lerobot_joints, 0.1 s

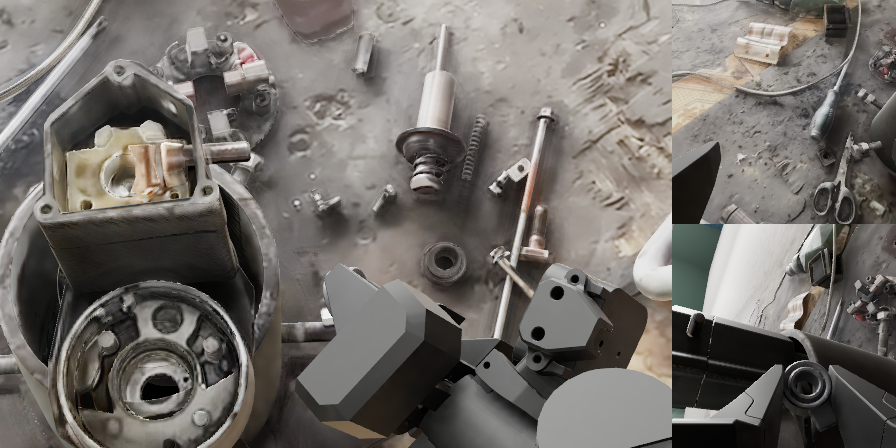R joints 22 99 62 17 -21 60, 449 -42 197, 69 66 -31, 6 -48 -88, 19. L joints -1 70 73 -44 1 0, 350 281 270, 75 -3 -66, -3 -100 1, 85. Camera 194 -62 1005, 34 4 -94, 12 -99 0
{"right_j1.pos": 21.9, "right_j2.pos": 99.0, "right_j3.pos": 62.2, "right_j4.pos": 17.5, "right_j5.pos": -20.9, "right_j6.pos": 60.3, "right_grip.pos": 22, "left_j1.pos": -1.1, "left_j2.pos": 69.5, "left_j3.pos": 72.7, "left_j4.pos": -44.3, "left_j5.pos": 1.1, "left_j6.pos": 0.1, "left_grip.pos": 99}

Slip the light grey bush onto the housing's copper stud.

{"right_j1.pos": 21.7, "right_j2.pos": 98.6, "right_j3.pos": 62.5, "right_j4.pos": 19.9, "right_j5.pos": -22.3, "right_j6.pos": 68.5, "right_grip.pos": 0, "left_j1.pos": -1.1, "left_j2.pos": 69.5, "left_j3.pos": 72.7, "left_j4.pos": -44.3, "left_j5.pos": 1.1, "left_j6.pos": 0.1, "left_grip.pos": 99}
